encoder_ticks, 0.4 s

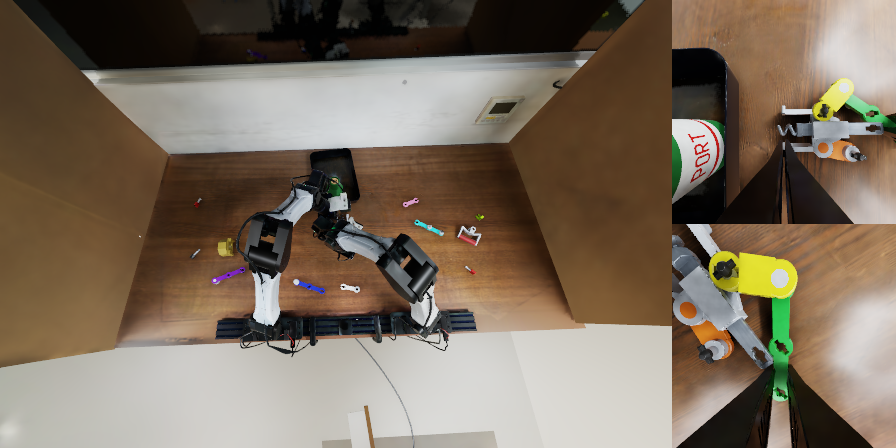R joints 46 118 75 -49 14 80, 281 -13 18, 16 -19 -97, -53 -84 8, 14. L joints -20 127 90 -39 28 64, 410 17 39, 3 -52 -85, -100 -6 0, 3. Camera 28 26 910, 37 0 -93, -4 -100 -1
2576,3389,2902,1492,2211,2954,14,1824,3491,3075,1607,2370,2775,3

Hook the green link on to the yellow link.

2582,3422,2963,1462,2172,3034,0,1827,3496,3085,1596,2367,2782,0
